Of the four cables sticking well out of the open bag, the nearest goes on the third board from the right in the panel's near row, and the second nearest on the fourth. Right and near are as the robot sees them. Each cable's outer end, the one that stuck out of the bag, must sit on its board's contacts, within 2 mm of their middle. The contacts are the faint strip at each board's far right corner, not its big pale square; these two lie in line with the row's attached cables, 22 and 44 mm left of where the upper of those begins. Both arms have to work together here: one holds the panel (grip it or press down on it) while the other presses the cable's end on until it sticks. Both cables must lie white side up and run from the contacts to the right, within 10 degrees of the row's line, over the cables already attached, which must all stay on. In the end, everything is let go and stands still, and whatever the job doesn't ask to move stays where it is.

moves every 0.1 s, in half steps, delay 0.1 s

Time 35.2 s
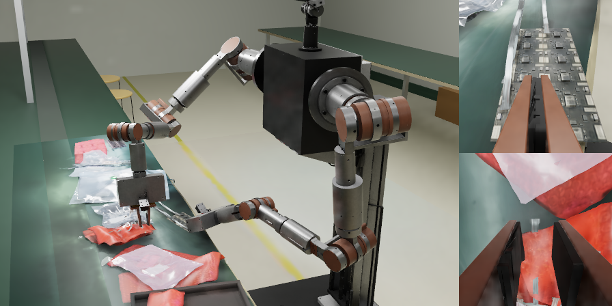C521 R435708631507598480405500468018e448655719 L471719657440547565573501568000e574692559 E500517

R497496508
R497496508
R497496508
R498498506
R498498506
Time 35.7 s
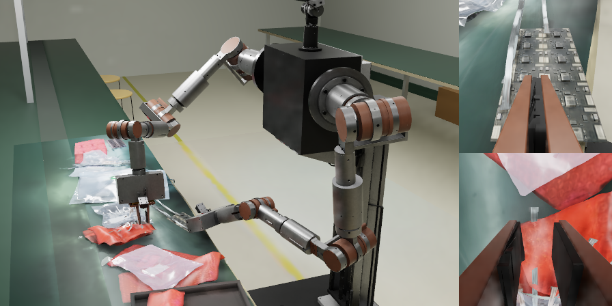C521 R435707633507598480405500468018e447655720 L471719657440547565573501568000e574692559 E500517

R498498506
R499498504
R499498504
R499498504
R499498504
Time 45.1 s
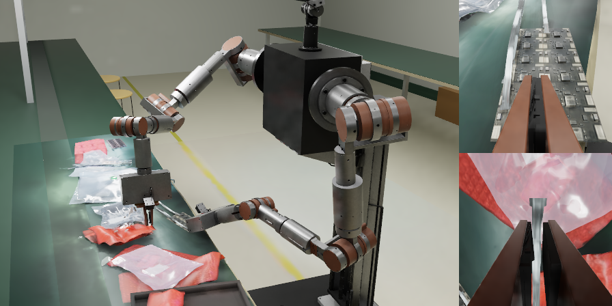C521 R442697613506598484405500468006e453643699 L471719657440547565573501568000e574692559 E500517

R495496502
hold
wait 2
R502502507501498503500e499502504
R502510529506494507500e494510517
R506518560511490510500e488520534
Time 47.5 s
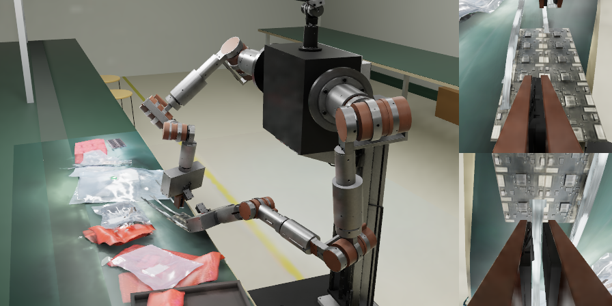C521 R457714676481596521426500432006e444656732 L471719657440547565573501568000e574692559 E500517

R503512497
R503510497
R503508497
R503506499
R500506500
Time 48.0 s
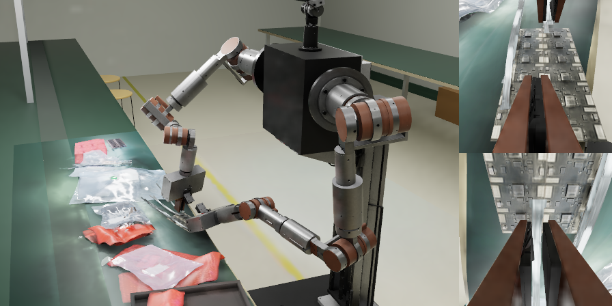C521 R458717676481596521426500433006e444657732 L471719657440547565573501568000e574692559 E500517

R500506500
R502506501
R502506501
R500506500
R501504498
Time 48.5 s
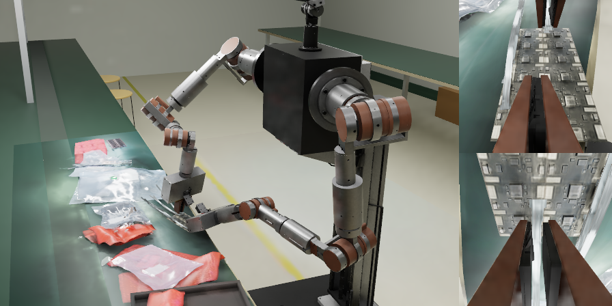C521 R457718676480596521426500433006e445658732 L471719657440547565573501568000e574692559 E500517

R501504498
R502504501
R502504501
hold
R500504500
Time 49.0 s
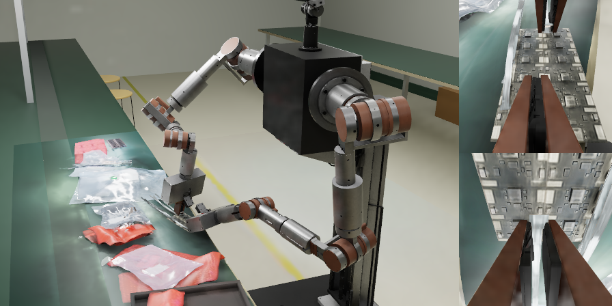C521 R458720676481596521426500432006e445658733 L471719657440547565573501568000e573692559 E500517

R500504500
R500504500
R500504500
R500504500
R500504500
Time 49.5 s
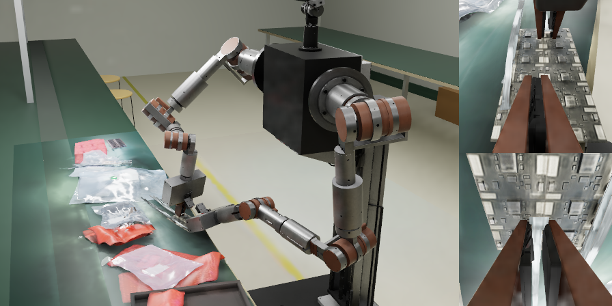C521 R458721675481596520426500432006e446659732 L471719657440547565573501568000e573692559 E500517

hold
hold
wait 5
R502496501
R502490501
R506486507
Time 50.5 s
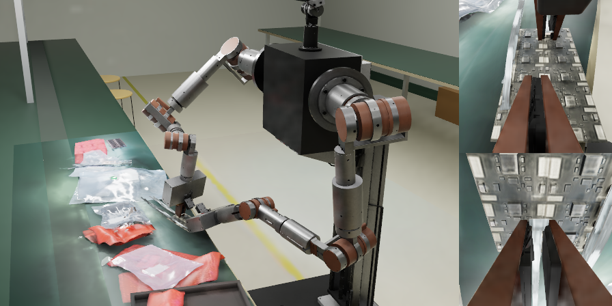C521 R458721675481596520427500432006e446659733 L471719657440547565573501568000e573692559 E500517

R513486511496500499500
R510492508495500496500
R506498507
R504498506497500497500
R503500503
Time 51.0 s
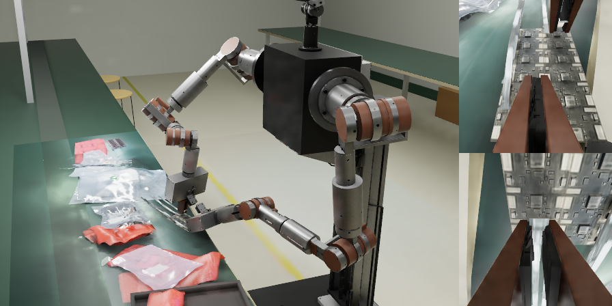C521 R461719678483597518427500432006e445659735 L471719657440547565573501568000e573692559 E500517

R502500505497500497500
R505500504
R503500503497500497500
R503500503
R503498503496500499500
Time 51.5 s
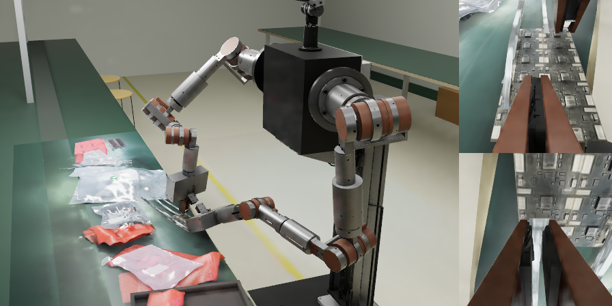C521 R462719678485598516427500432006e444659739 L471719657440547565573501568000e573692559 E500517

R502500501487500489500
R501502503480500480500
R498502506487502489500
R498502506489502490500
R500500500481500482500
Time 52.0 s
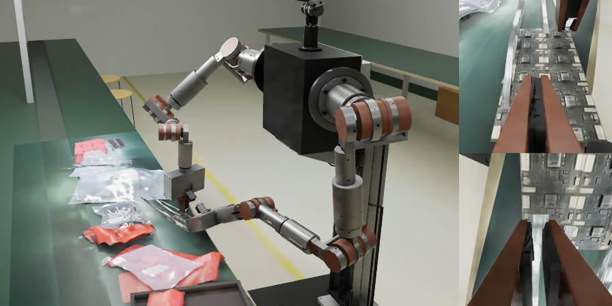C521 R463719678497600502427500431006e443660751 L471719657440547565573501568000e574692559 E500517

R496500505480502480500
R498500506480502480500
R498500506481500482500
R498500506483500483500
R499500504491502490500
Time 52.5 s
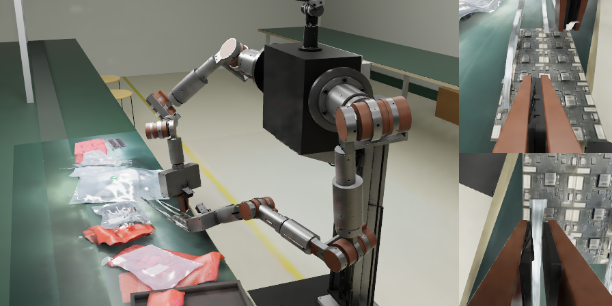C521 R463719678516597483428500431006e443659764 L471719657440547565573501568000e574692559 E500517

R499500504
hold
hold
R500498500511500510500
R500496500522500521500
R499492491520498520500
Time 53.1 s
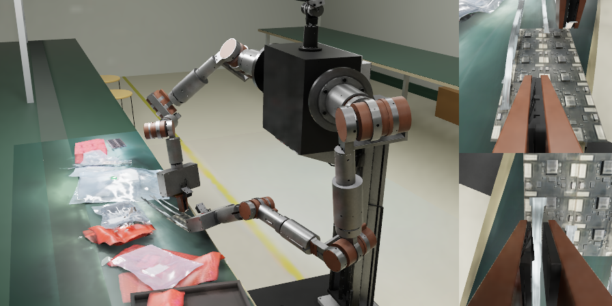C521 R462720680511599489426500433006e443659764 L471719657440547565573501568000e573692559 E500517

R496492488515498516500
R495492490514500514500
R496494492511500510500
R498496493508500507500
R498496495508500507500
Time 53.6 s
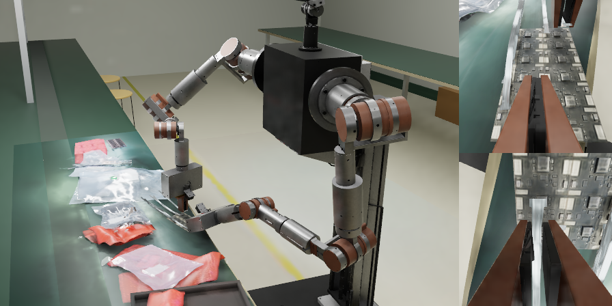C521 R461718678497600503426500432006e442659749 L471719657440547565573501568000e573692559 E500517

R496496494506500507500
R498498495506500507500
R497498497506500507500
R498496495506500507500
R498496495506500507500
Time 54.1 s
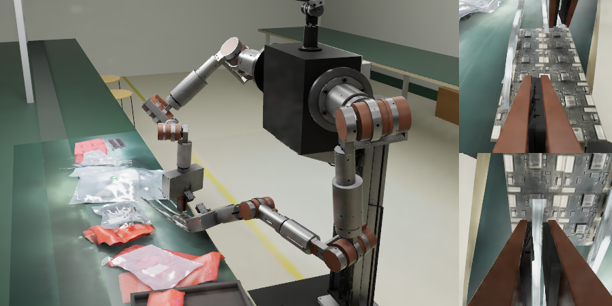C521 R460718677492599509426500432006e443659743 L471719657440547565573501568000e573692559 E500517

R498498495504500506500
R497498497506500507500
R497498497510500508500
R498498495511500510500
R498496495509500510500
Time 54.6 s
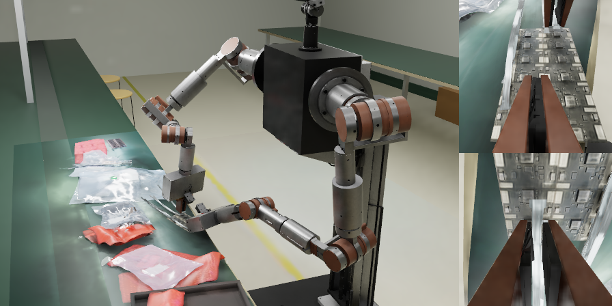C521 R459718677485597517426500433006e444658737 L471719657440547565573501568000e573692559 E500517

R499496496506498507500
R499498496
hold
hold
hold
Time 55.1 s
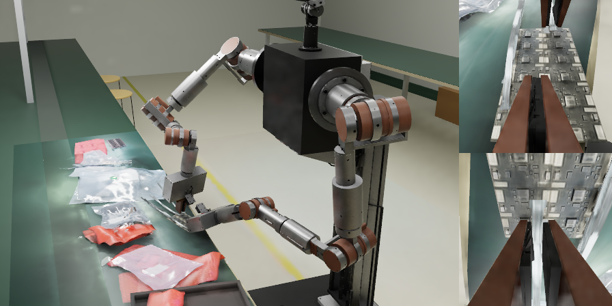C521 R459718676481596521426500432006e445658732 L471719657440547565573501568000e573692559 E500517

R501500498
R499502497
R499502496
R499502496
R499502496
R499502496
R499502497
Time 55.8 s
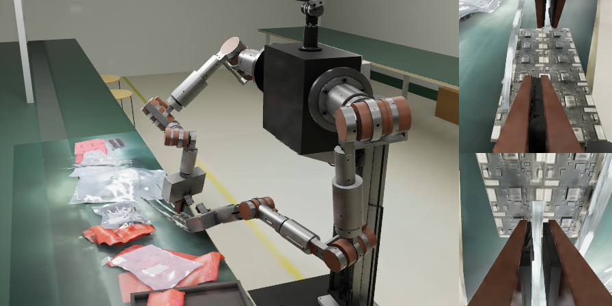C521 R458718675480596521426499432006e445658732 L471719657440547565574501568000e573692559 E500517

R501504498
R500504500
R500504500
R501504498
R502504501
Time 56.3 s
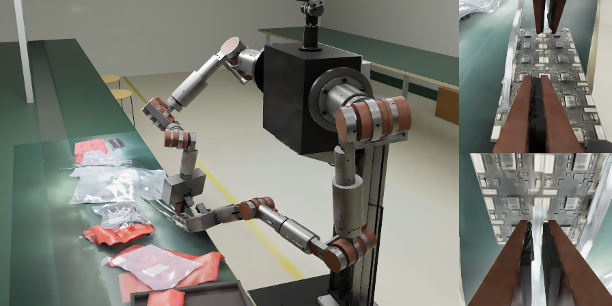C521 R458719675481596520426499432006e445658732 L471719657440547565574501568000e573692559 E500517

R502504501
hold
hold
hold
hold
R500500500500502500490
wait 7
R500502500
hold
R502502501
R500502500
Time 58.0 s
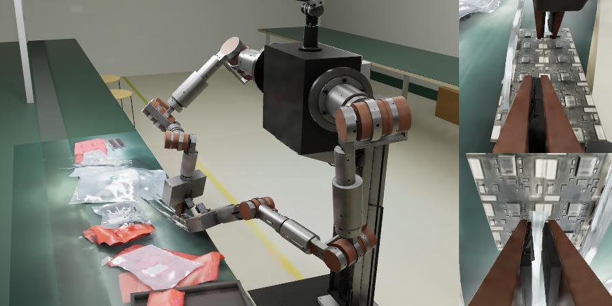C521 R458721675481596520426499433006e446658732 L471719657440547565574501568000e573692559 E500517

R500502500
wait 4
R500500500500500500519
R500500500500498500519
R500500500500498500507
hold
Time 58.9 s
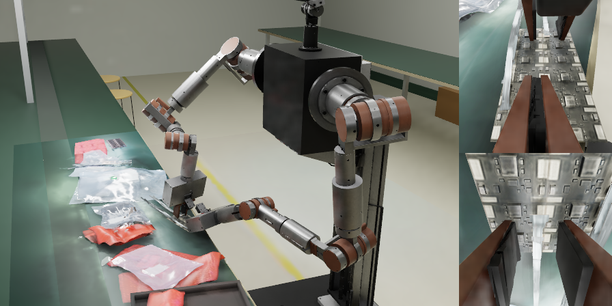C521 R458721675481596520426500433024e446659732 L471719657440547565574501568000e573692559 E500517

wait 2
R500498500
R500496500
R500494500
R498492499
R500486500
R500480500
R500476500
R498472499
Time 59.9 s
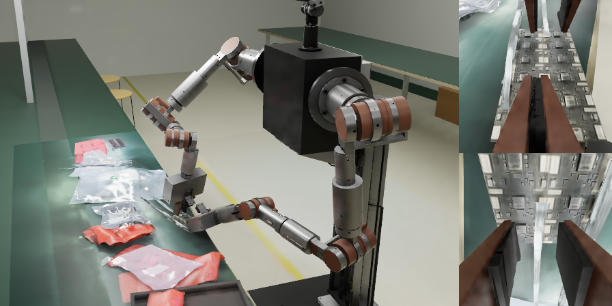C521 R459718675480596521427500432024e445658731 L471719657440547565574501568000e573692559 E500517

R499480497
R501492498
hold
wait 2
R501500496500502500495
R504500495500502500495
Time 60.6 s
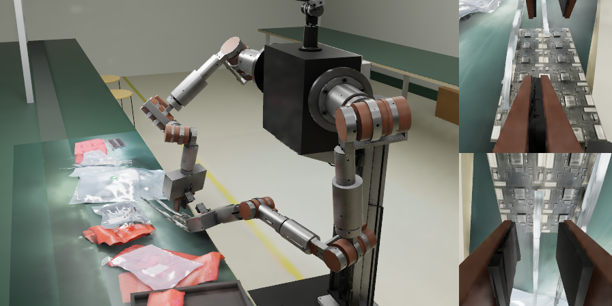C521 R458715675480596520427499432023e444657731 L471719657440547565574501568000e573692559 E500517

R506500494500500500492
R505502493500500500492
R504506495500500500493
R503508499500500500494
R500508500500500500495
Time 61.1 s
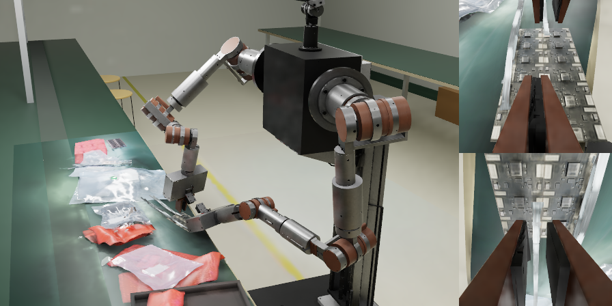C521 R459716674481596521426500433010e445657729 L471719657440547565574501568000e573692559 E500517

R500506500500500500495
R500504500
R500504500
R500506500
R500506500
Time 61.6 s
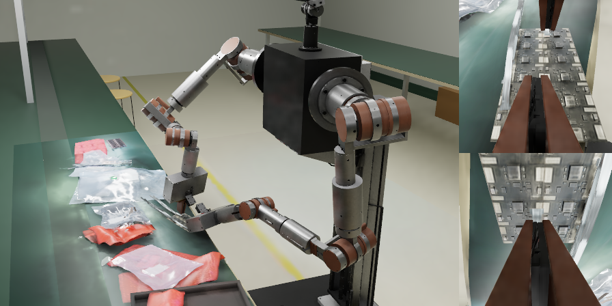C521 R459717673481596521426500433000e446658730 L471719657440547565574501568000e573692559 E500517

R500504500
hold
R500502500
R500504500
R502504501
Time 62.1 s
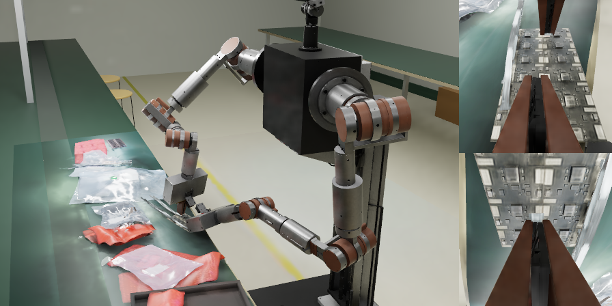C521 R459719673481596521426500433000e446658730 L471719657440547565574501568000e573692559 E500517

hold
R500502500
R500504500
R500504500
R500504500
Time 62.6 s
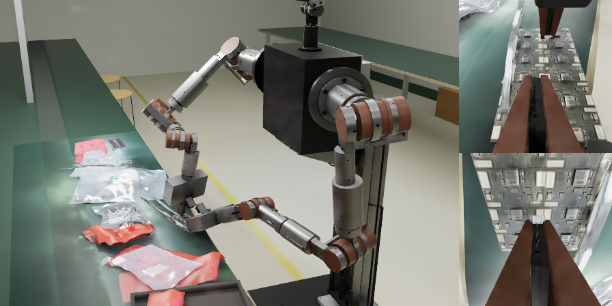C521 R459720674481596521426500433000e446658730 L471719657440547565574501568000e573692559 E500517

R500504500
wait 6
R500502500
hold
hold
hold
hold
hold
R500488500
R500476500
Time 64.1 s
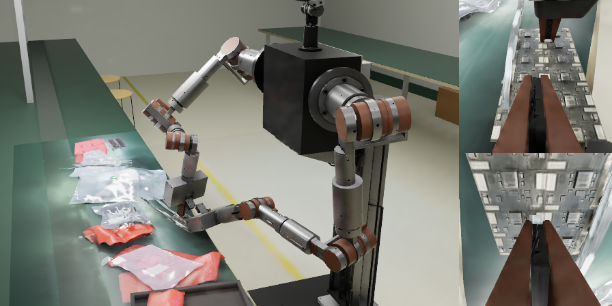C521 R459720674481596521426500433000e446659730 L471719657440547565574501568000e573692559 E500517

R500480500
R499492497
R499498497
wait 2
R499486502495500496524
R499474502493500491524
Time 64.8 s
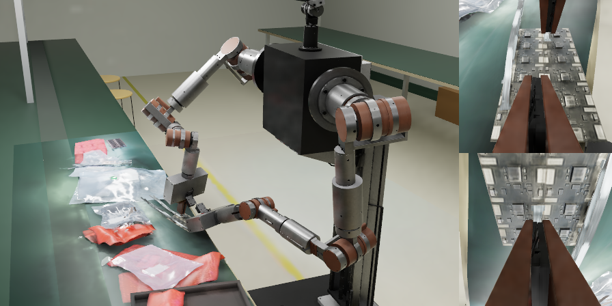C521 R460717673482597519426499432016e445658731 L471719657440547565574501568000e573692559 E500517

R495472502491502490508
R495480502492502493500
R494480504490500492500
R496476505487500489500
R493474506487500489500
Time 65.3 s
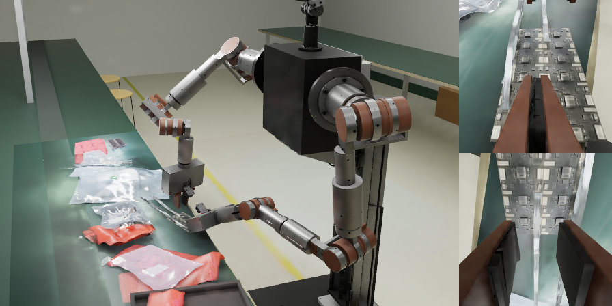C521 R459711674490599511426500433024e442656736 L471719657440547565574501568000e573692559 E500517

R493476506489500490500
R494476504487502489500
R496474505484502486500
R495472507484500486500
R496484505492500493500
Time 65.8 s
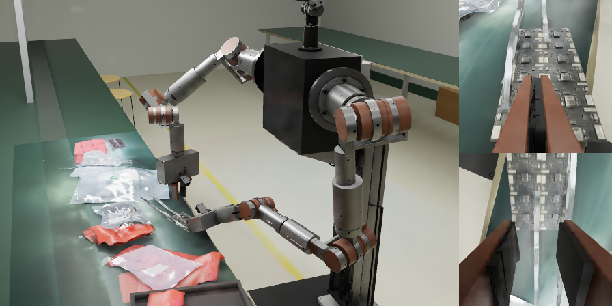C521 R459704675502600498426500433024e439655746 L471719657440547565574501568000e573692559 E500517

R497496501
hold
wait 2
R491500488498504499500e501500498
R470502455492516497500e501500485
R443504417487528495500e503498469
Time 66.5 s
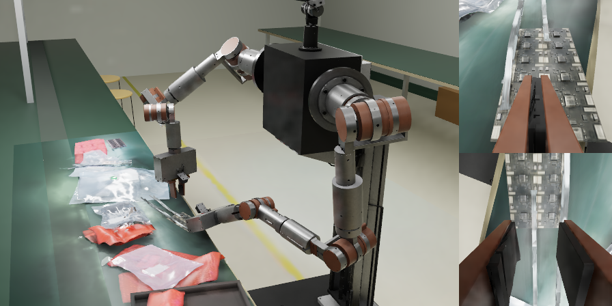C521 R455704671505600493423499437024e439654747 L471719657440547565574501568000e573692559 E500517

R420504392483538494500e504498455
R404504384482544491500e507496447
R396506388482546491500e508496443
R400510402482546491500e509494446
R416512422486540491500e509494452
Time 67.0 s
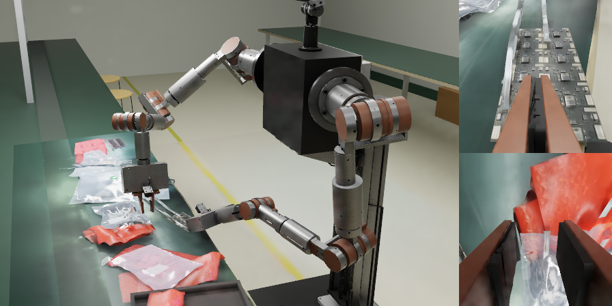C521 R430706642505597474404498473024e440654736 L471719657440547565574501568000e573692559 E500517

R434512446490530492500e508492460
R463506467495516496500e504494476
R488502487498506499500e502496490
R499498496
hold
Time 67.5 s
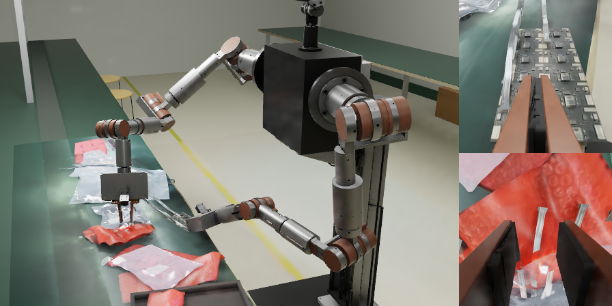C521 R421707635504595469401500487024e441653729 L471719657440547565574501568000e573692559 E500517

hold
hold
R499506502500500500495
R498512506500502500495
R500514506
R501508504
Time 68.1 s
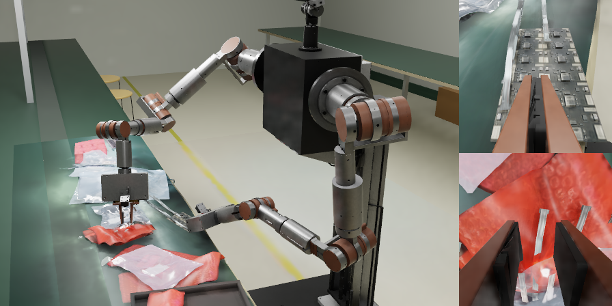C521 R421709635504595469401500488021e442654730 L471719657440547565574501568000e573692559 E500517

R499508504
R499510502
R501510503
R499510502
R499508502
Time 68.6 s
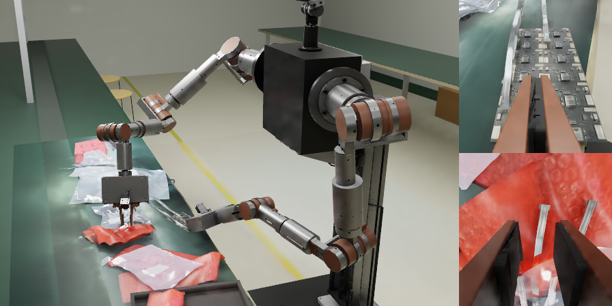C521 R421711635504595468401500488021e442655731 L471719657440547565574501568000e573692559 E500517

R499508502
R500508500
R502506501
R502504501
R500504500
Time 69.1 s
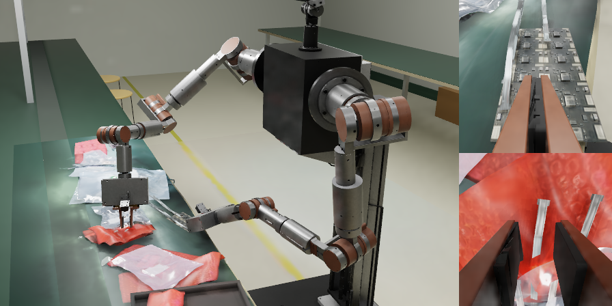C521 R421713635504595468401500489021e442655731 L471719657440547565574501568000e573692559 E500517

R500504500
R500504500
R499506502
R499506502
hold
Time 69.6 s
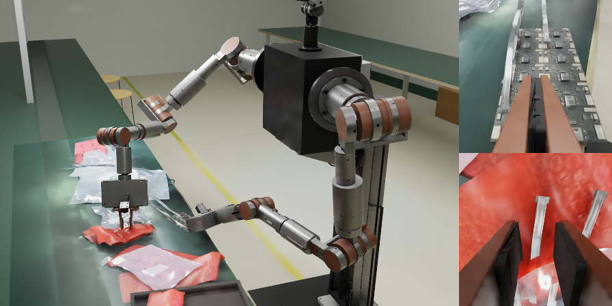C521 R420714636504595468401500489021e443656731 L471719657440547565574501568000e573692559 E500517

R502502501
R500504500
R500504500
R502504501
R500504500
